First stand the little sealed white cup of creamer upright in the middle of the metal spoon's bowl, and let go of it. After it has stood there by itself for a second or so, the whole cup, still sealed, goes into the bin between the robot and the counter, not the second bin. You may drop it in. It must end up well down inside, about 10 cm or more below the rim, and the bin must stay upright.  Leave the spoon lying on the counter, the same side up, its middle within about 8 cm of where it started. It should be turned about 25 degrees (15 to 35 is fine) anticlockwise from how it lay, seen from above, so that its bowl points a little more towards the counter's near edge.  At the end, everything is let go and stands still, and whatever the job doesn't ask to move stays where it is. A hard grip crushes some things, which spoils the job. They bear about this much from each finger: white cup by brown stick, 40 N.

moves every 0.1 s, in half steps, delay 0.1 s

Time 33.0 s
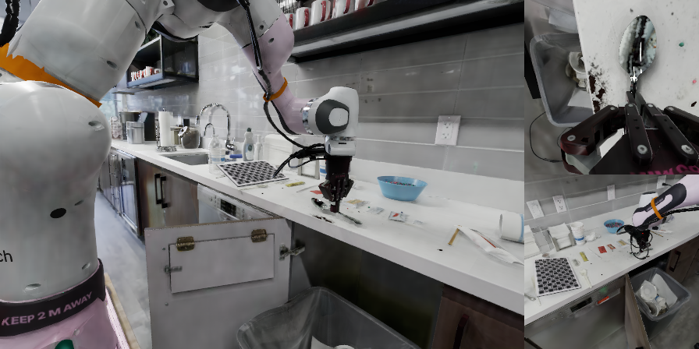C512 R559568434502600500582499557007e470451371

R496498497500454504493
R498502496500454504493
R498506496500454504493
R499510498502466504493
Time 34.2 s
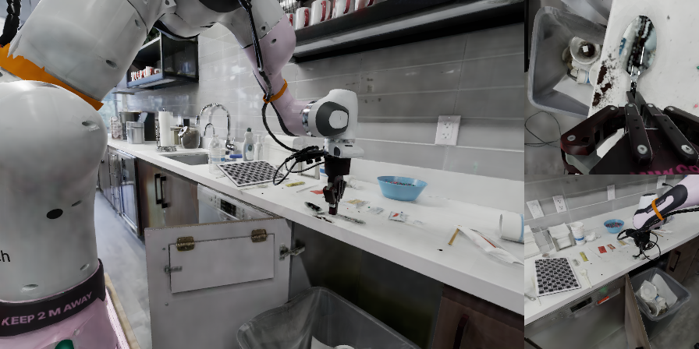C512 R557570434501600499559500581007e471451370

R507504501
R505504502
R505504502
R504504504
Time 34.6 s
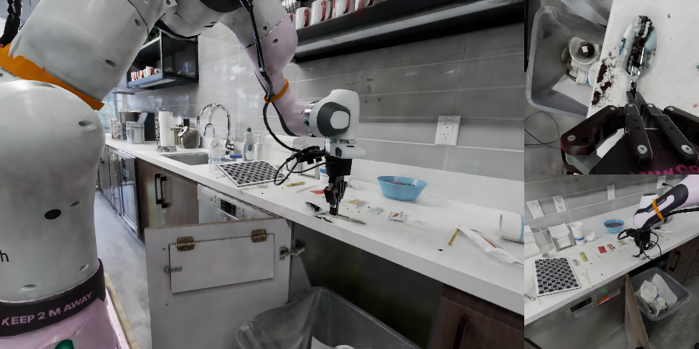C512 R558570433500600500559500581007e471451370

R504504504
R502504504
R501504502
hold
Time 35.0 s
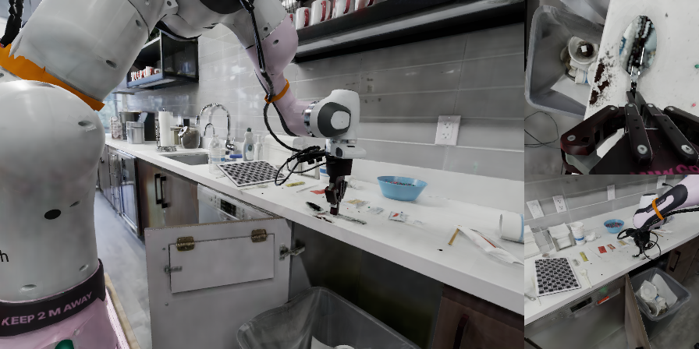C512 R559570434501600500558500581007e472451370

R497504499
R496504497
R496504497
R496504497
R496504497
R496504497501500502529
R496502497501500502529
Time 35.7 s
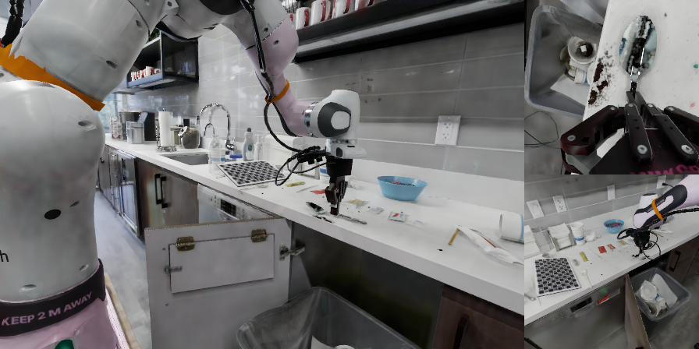C512 R559570434501600500558500581007e472451370

R496502497501500502527
R498496501500500500518
R500492500502500499509
R501490502
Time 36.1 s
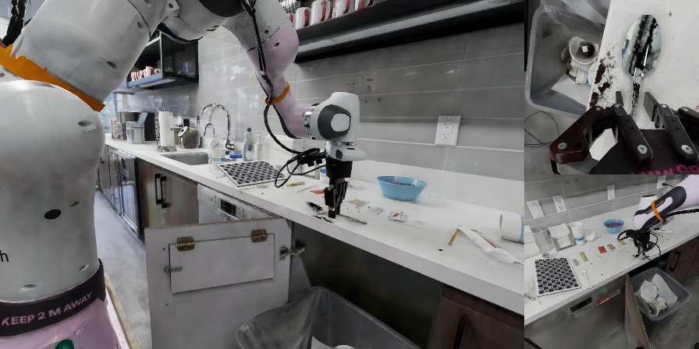C512 R558572434500600499558501581035e472452371

R501490502
R501490502
R501490502
R501490502
R498492501
R498494501
R497472499501500502540
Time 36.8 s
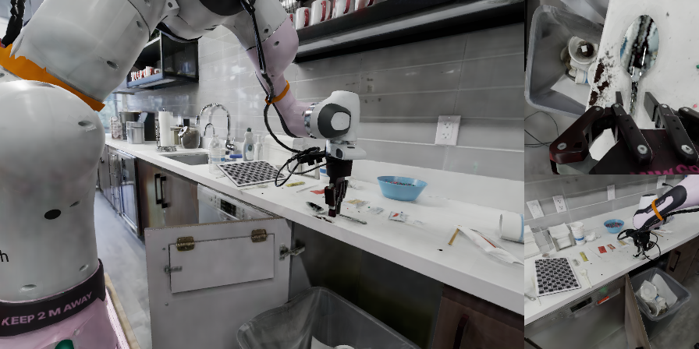C512 R559571434500600500558500581035e472451370

R497450499501500502540
R496418497499500503540
R493396495499500503540
R494388492496500502532
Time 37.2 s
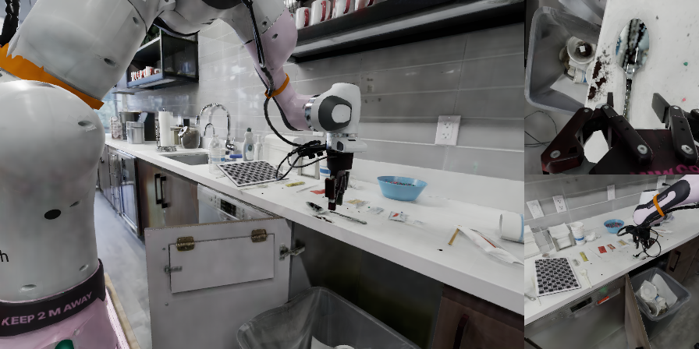C512 R559564435501600501558498581060e470449368

R495390489496500502523
R496426488494500501514
R498462487494500501505
R499492489492500502500
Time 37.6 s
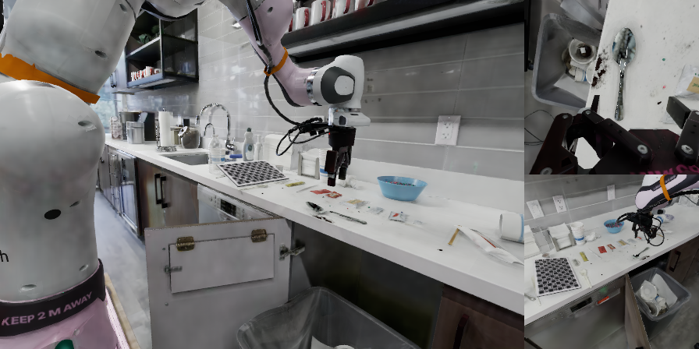C512 R558548435500600503558497581088e467444364

R499508489492502502500
R502510490492502502500
R503508492493502499500
R504508494493502499500
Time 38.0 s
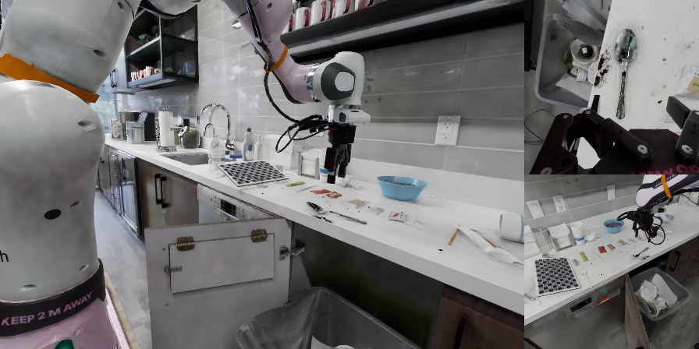C512 R558547434500600502558498581087e467444364

R504506498
R504504503
R503500505
R503498505
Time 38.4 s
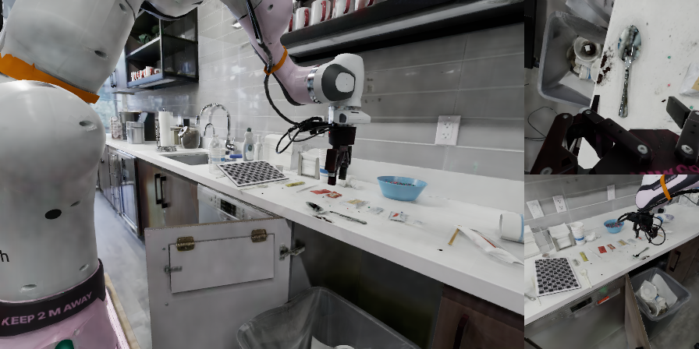C512 R558548433500600500558500581087e467444364

hold
hold
hold
hold
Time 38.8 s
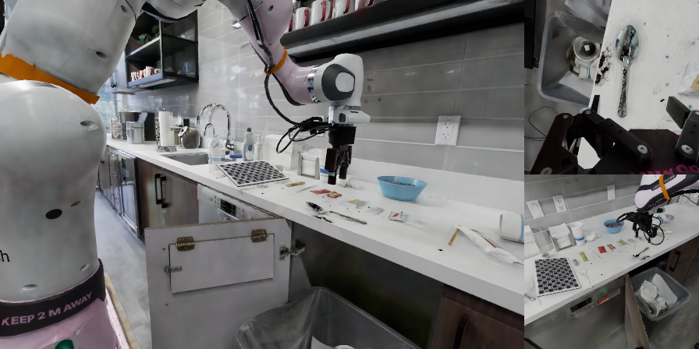C512 R559548434500600499559500581087e467445365

hold
hold
hold
hold
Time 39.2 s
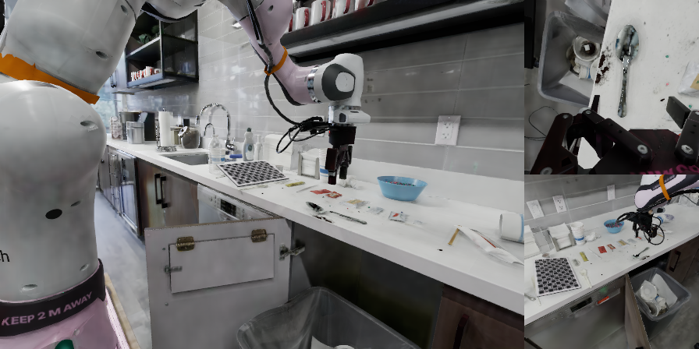C512 R559548434500600499559500581087e467445365

hold
hold
hold
hold
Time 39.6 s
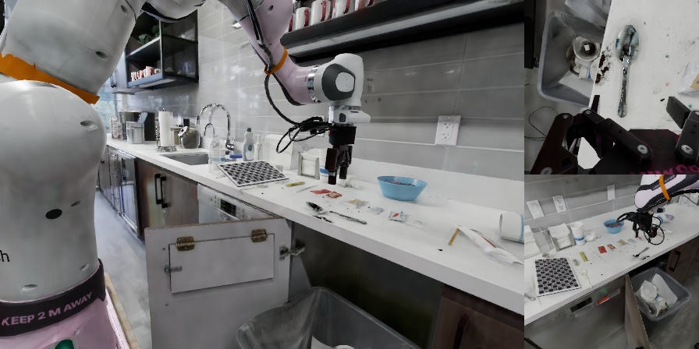C512 R559548434500600499559500581087e467445365

hold
hold
hold
hold
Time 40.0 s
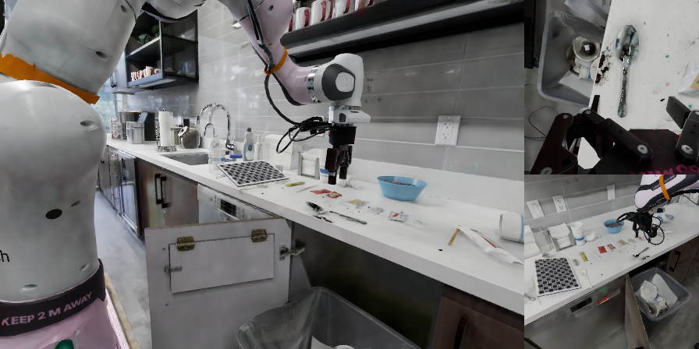C512 R559548434500600499559500581087e467445365

done
